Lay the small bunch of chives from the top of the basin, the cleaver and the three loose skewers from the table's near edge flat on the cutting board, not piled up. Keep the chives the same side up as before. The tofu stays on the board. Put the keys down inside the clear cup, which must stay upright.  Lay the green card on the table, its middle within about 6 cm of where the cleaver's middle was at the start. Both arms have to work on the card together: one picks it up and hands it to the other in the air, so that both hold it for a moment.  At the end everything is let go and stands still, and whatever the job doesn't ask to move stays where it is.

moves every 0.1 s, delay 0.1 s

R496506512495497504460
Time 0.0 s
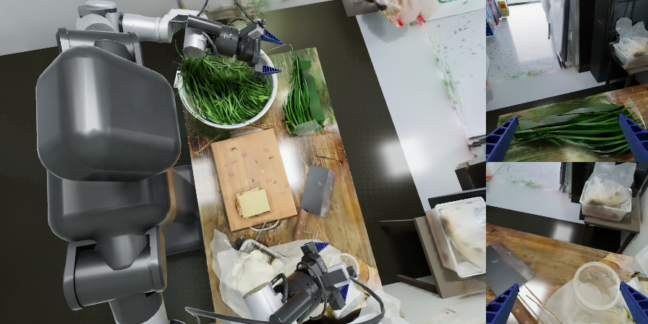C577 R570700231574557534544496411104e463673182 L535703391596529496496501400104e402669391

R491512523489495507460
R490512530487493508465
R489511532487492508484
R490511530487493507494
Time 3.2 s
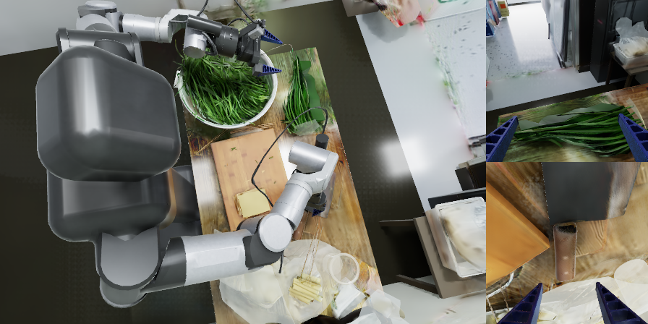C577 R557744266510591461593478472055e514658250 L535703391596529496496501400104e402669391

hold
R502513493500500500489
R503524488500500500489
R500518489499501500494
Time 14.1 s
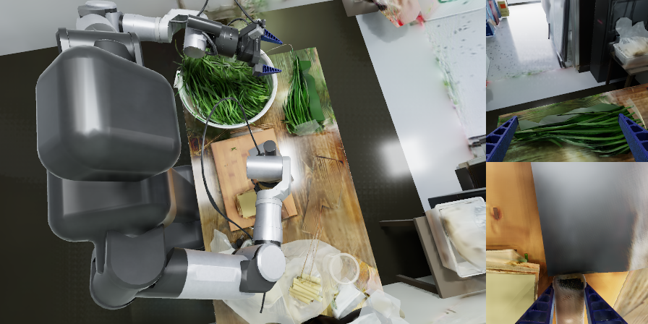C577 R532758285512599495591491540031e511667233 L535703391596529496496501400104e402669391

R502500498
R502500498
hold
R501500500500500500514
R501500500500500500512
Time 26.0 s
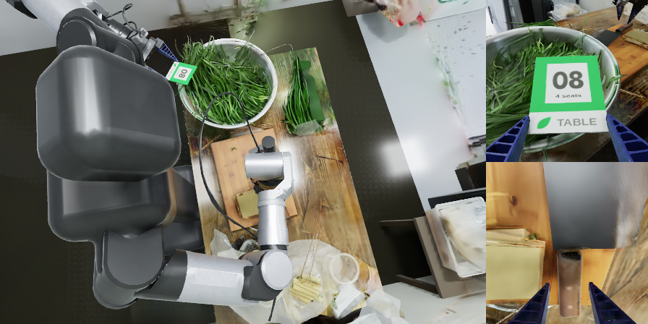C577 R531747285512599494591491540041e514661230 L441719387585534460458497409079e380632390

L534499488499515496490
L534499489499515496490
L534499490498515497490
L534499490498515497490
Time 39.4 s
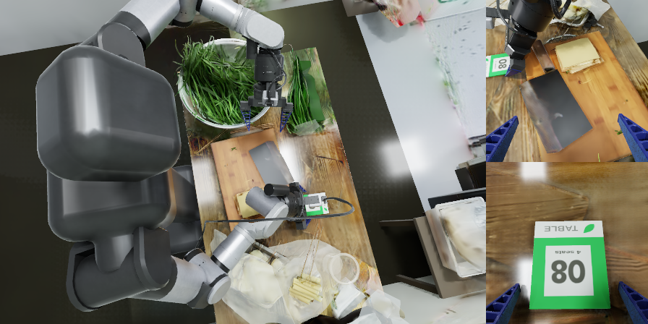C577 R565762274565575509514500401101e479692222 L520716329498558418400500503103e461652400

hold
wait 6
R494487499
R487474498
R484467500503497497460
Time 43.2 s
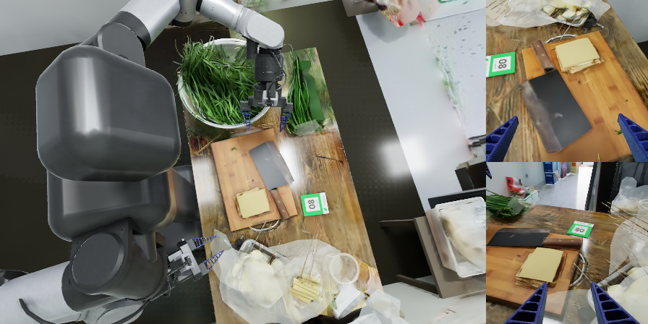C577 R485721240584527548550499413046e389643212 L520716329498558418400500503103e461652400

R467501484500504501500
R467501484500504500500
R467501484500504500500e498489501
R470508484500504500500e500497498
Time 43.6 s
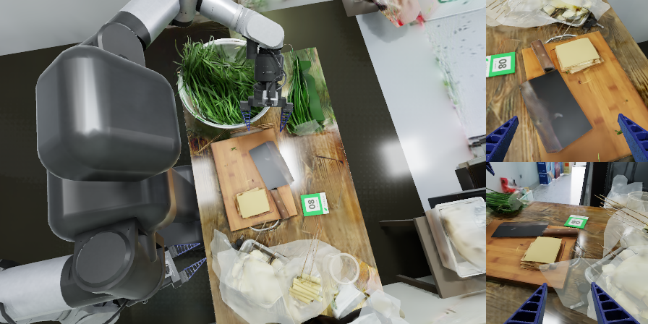C577 R472721234586527543545499411046e386639217 L520716329498558418400500503103e461652400

R471515487501504500500
R481524489500506499500
R489530490500507499500
R497532493501506498500e509531494
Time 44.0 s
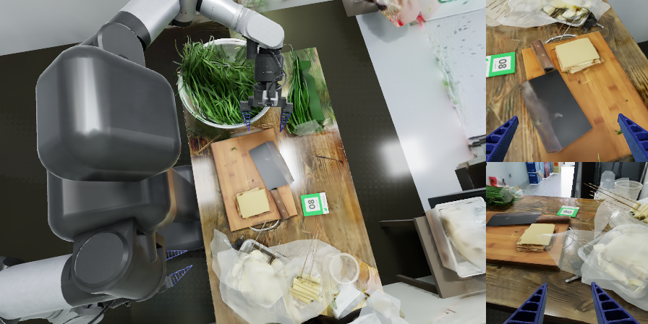C577 R462728228589527537539499408046e387643218 L520716329498558418400500503103e461652400

R500534495501505498500e512532490
R503534499501503499500
R506534499501503499500
R510529499
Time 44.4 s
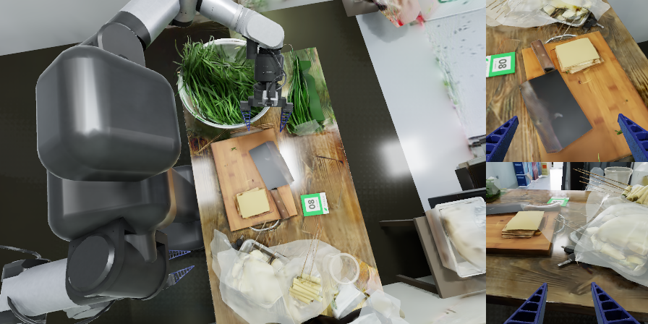C577 R462742227592524531532500405046e392656217 L520716329498558418400500503103e461652400

R511524499e515522492
R509518499e513517490
R504511501
R504508501
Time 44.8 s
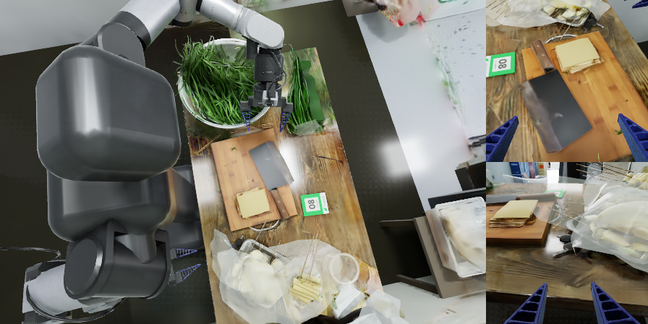C577 R466752227592524530531500405046e397666215 L520716329498558418400500503103e461652400

R505509499
R506508500
R505506499e507505493
R504505499e506504492
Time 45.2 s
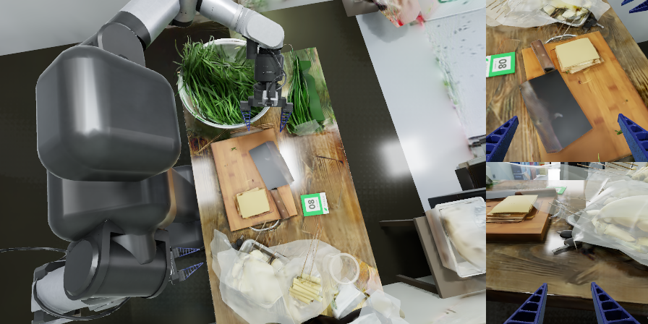C577 R468755227592524530531500405046e400669215 L520716329498558418400500503103e461652400

R502506501
R503506501
R504506499
R503503499
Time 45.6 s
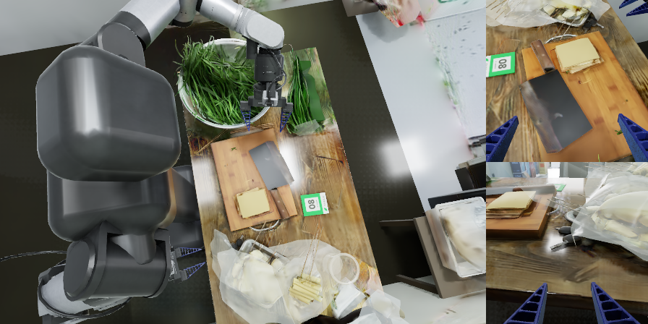C577 R469758228592524531532500405046e402671213 L520716329498558418400500503103e461652400

hold
R500498499e500498495
R501498499e500498495
hold
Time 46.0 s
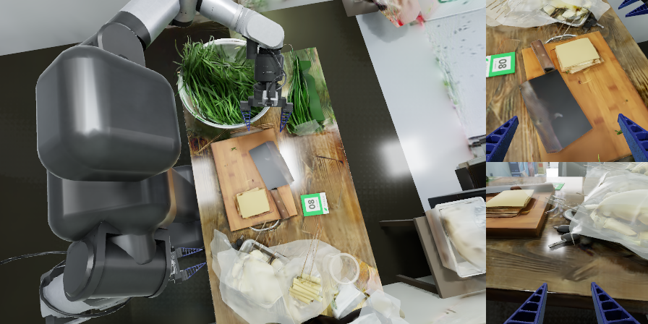C577 R469759227592524530531500405046e403672213 L520716329498558418400500503103e461652400

R502499500
hold
hold
hold
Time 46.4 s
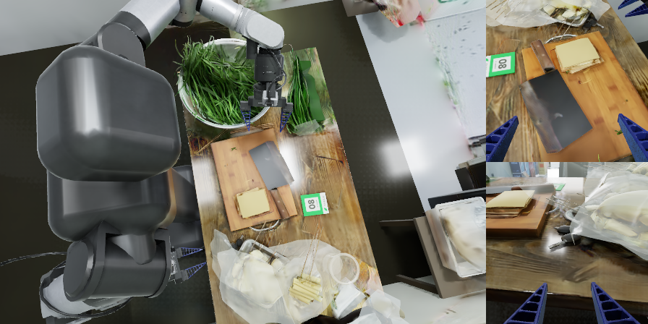C577 R469759227592524530531500405046e403672212 L520716329498558418400500503103e461652400

hold
hold
hold
R511501504
R523503507
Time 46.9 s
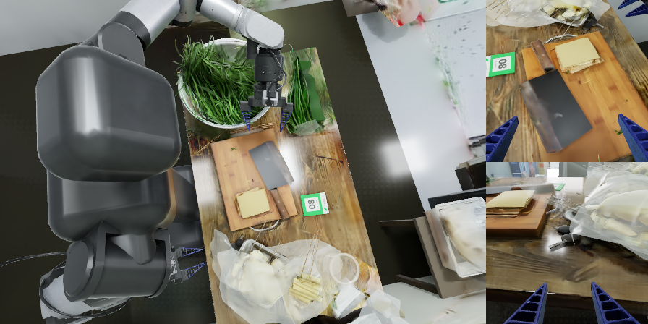C577 R469759227592524530531500405046e404672212 L520716329498558418400500503103e461652400

R530503509500501498500
R530503509
R529504509e511509496
R528503507501500498500e512509494
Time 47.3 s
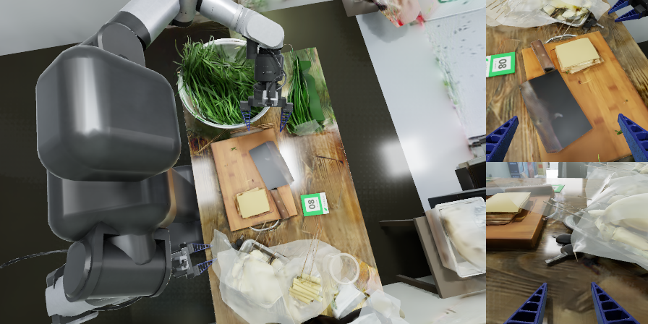C577 R480761231593523529530499405046e406675213 L520716329498558418400500503103e461652400

R517502508
R513503505
R511505504
R513502504
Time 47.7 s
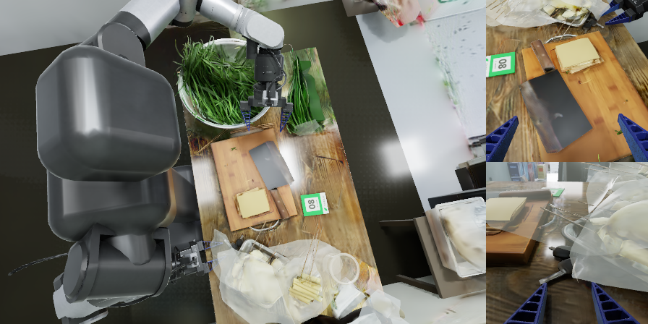C577 R487761233593522530531499405046e409677212 L520716329498558418400500503103e461652400

R511500503
R509500502
R508501502e505502494
R508501502e506502494
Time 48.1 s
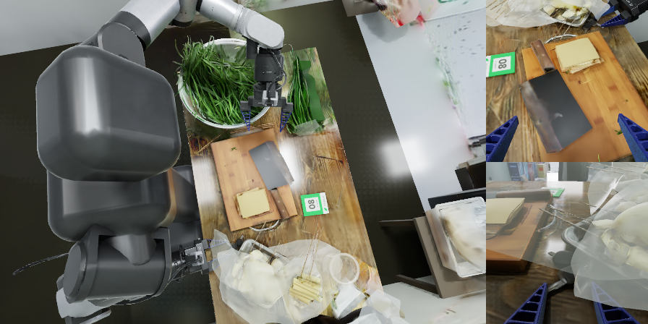C577 R491762234593522530531499405046e410679212 L520716329498558418400500503103e461652400

R507501505
R507501504
R507500503
R504500501
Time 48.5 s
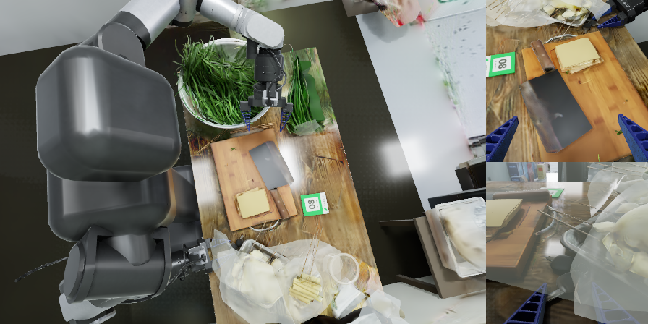C577 R494763235593522530531499405046e412679210 L520716329498558418400500503103e461652400

R502499500
hold
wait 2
R501500500500500500492
R500500500500500500492
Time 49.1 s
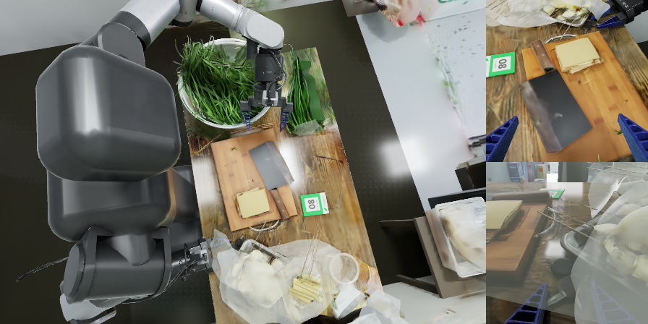C577 R495763236593521530531499405045e412680210 L520716329498558418400500503103e461652400

R500500500500500500484
R500500500500500500484
R500500500500500500484
R500500500500500500484
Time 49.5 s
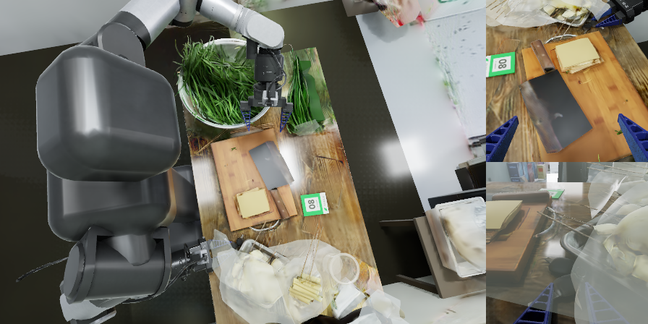C577 R495763236593521530531499405033e412680210 L520716329498558418400500503103e461652400

R500500500500500500492
R500500500500500500492
R500500500500500500492
hold
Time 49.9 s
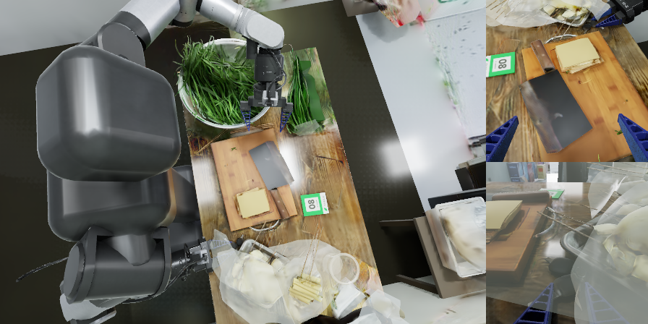C577 R495763236593521530531499405033e412680210 L520716329498558418400500503103e461652400

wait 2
R489500497
R477500493500500501490
R469503490499500503490
R468503489499500503490
R471502487
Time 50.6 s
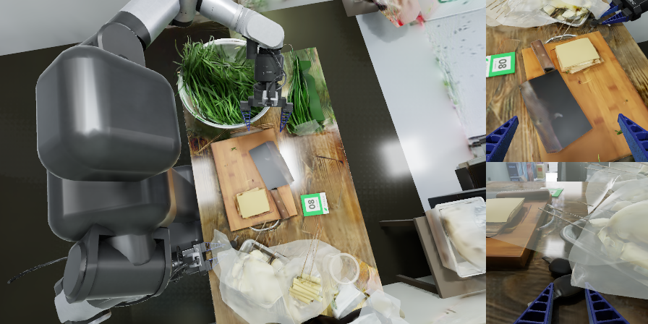C577 R489762233593522530530499405033e410678210 L520716329498558418400500503103e461652400

R472503484
R476503483
R480504484
R484503487e503498492
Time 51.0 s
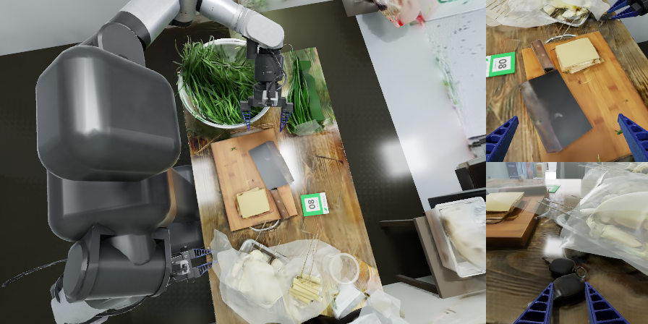C577 R479761227593522529530500405033e409676209 L520716329498558418400500503103e461652400

R490503492e502498493
R492502495
R492502494
R491502493
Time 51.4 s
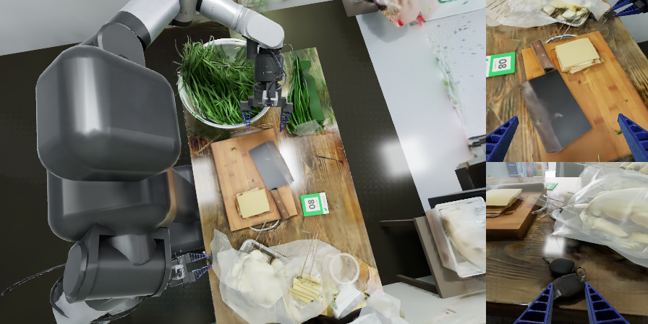C577 R475762224593523530530500405033e410676207 L520716329498558418400500503103e461652400

R492502493
R493502493
R493502493
R493501493
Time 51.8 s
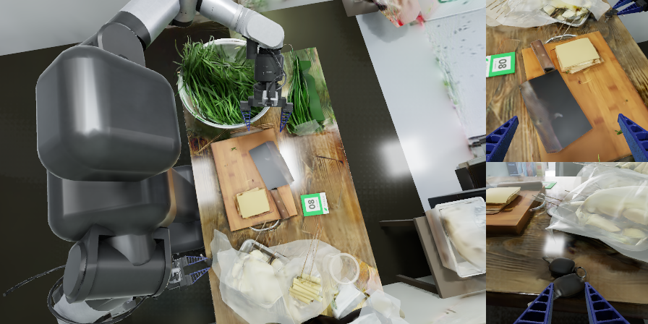C577 R473762221593523530530500405033e411677207 L520716329498558418400500503103e461652400

R494501495
R496502497
R498502499
R498501499
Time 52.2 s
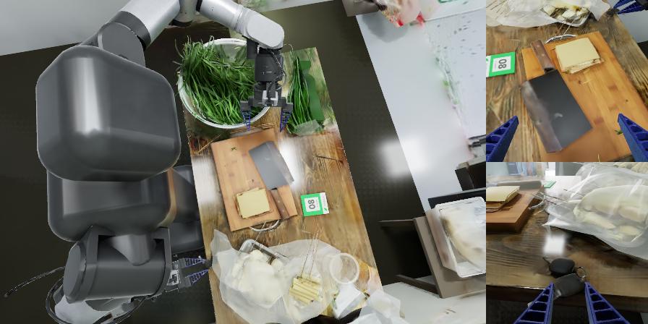C577 R472762219593523530531499405033e412677206 L520716329498558418400500503103e461652400

R498501499
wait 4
R500500500500500501514
R500500500500500501513
R501499501500500500509
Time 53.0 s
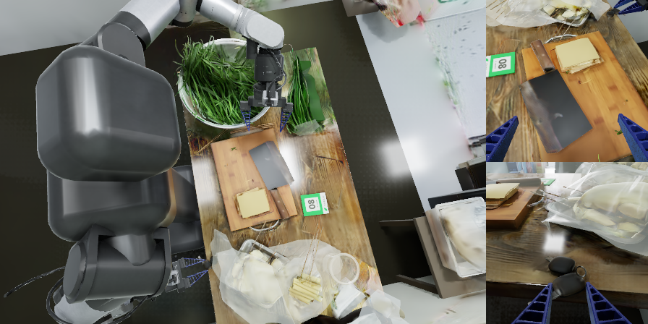C577 R471763219592524530531499405036e411677206 L520716329498558418400500503103e461652400

R501499501
hold
hold
hold
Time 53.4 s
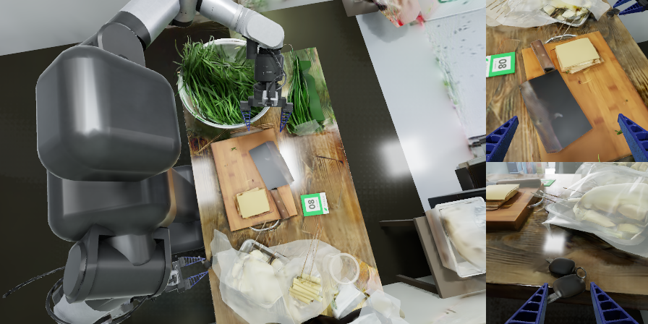C577 R471762219592524530531500405044e411676206 L520716329498558418400500503103e461652400

hold
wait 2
R498493499
R496485498
R488493497498495504500
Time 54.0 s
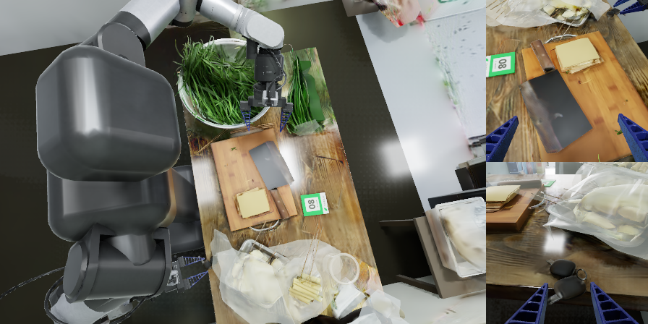C577 R471760219592524530531500405044e410674205 L520716329498558418400500503103e461652400

R485503497497492507500
R487505498498493506500
R494502501520504511485
R499501501540513517485
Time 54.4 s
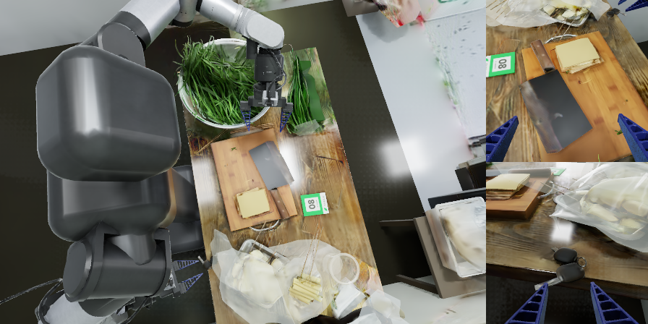C577 R466761217588532536536506407042e408669200 L520716329498558418400500503103e461652400

R501500502545516518492
R500500502544516518500
R497502500544515519500
R498502499544515518500
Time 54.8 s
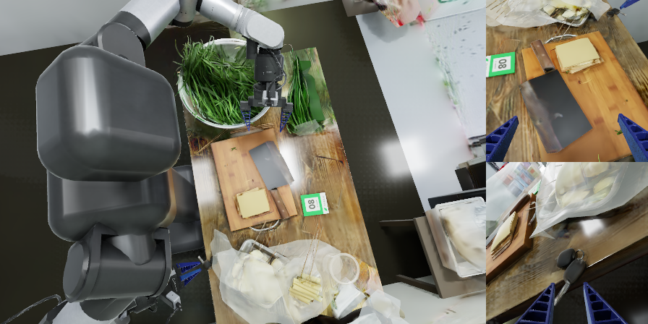C577 R466760218587532536504570428031e412669195 L520716329498558418400500503103e461652400

R498502499544516519500
R498502500544516519500
R501506500524508510500
R503510501504501502500
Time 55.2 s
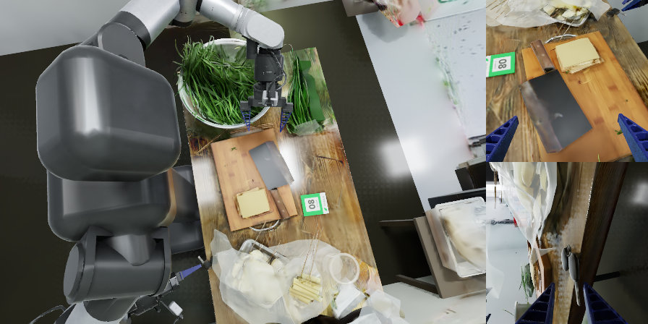C577 R466760218587533537471594485031e417673194 L520716329498558418400500503103e461652400

R503508500
R503504500
R504502501
R506501502
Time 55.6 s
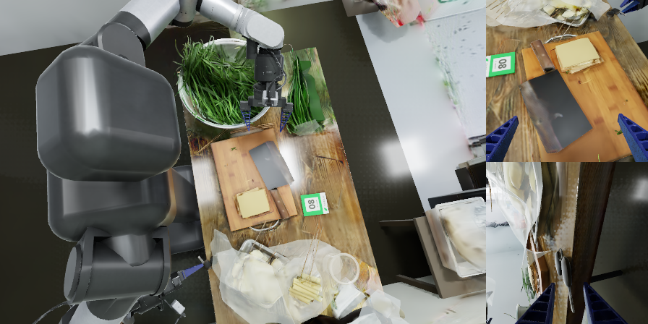C577 R468763219587533537470594486031e419675196 L520716329498558418400500503103e461652400

R508500503
R508500502e497499502
R505500502e496500503
R502500499
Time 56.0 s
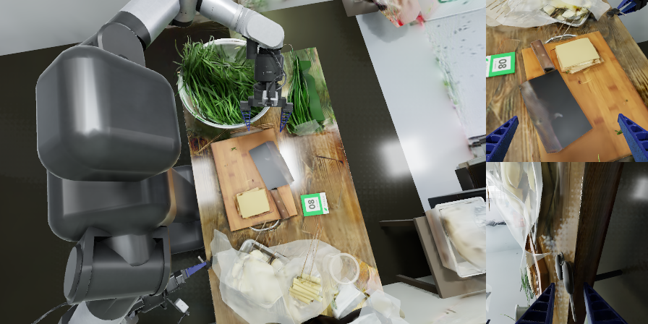C577 R470763220587533537470594486031e419675195 L520716329498558418400500503103e461652400

hold
hold
hold
R500500500501500500470
R500500500500500500470
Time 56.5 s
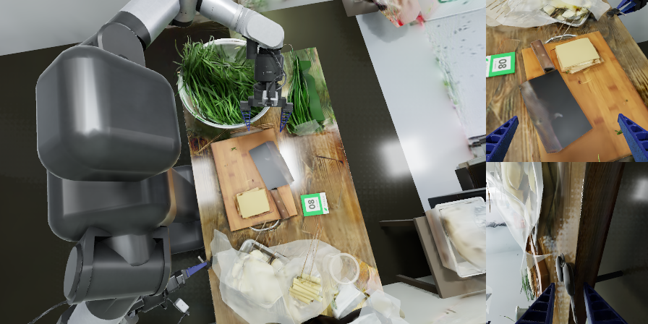C577 R470763220587533537470594486031e418675196 L520716329498558418400500503103e461652400

R500501500499500500483
R500501500500500501494
R499501500500500501494
R499501500500500500494
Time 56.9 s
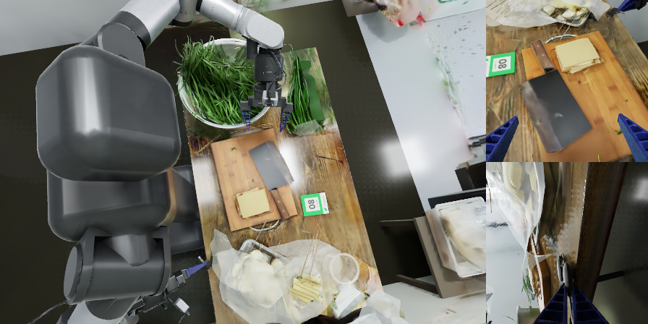C577 R471763220587533537470595486007e418675196 L520716329498558418400500503103e461652400

hold
hold
hold
hold
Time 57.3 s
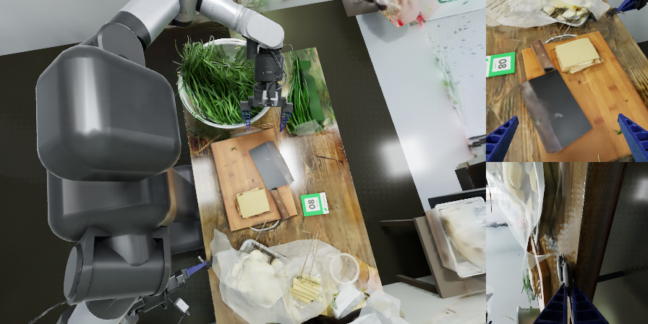C577 R471763220587532537470595487007e418675196 L520716329498558418400500503103e461652400

R490492495500501501494
R481483490500503501494
R479474490498503499494
R485468493498503496494
R491463495496502494495
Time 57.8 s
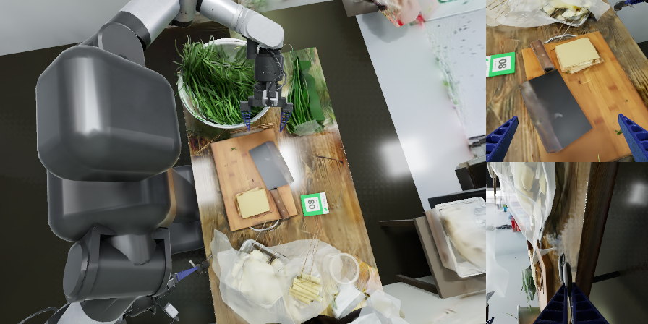C577 R463757216588535534469594485007e413667193 L520716329498558418400500503103e461652400

R495462498494500493495
R498461499493500493495
R499461500492499493495e482468499
R500460501492499492495e483468501
